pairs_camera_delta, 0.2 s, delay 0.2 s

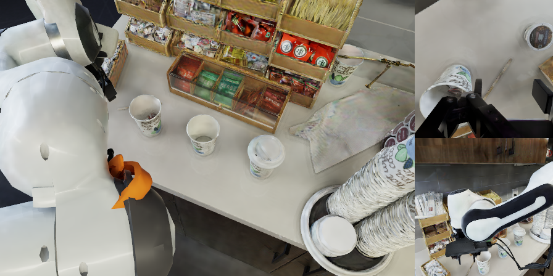R -270 -128 849, 5 43 90, -62 -69 37, 63. Camera 848, 0 -47 -88

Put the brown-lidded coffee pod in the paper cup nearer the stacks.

position x=-35 y=-18 z=+18 rotation rx=-1.5 ry=-1.3 rz=+0.5 grip=+1
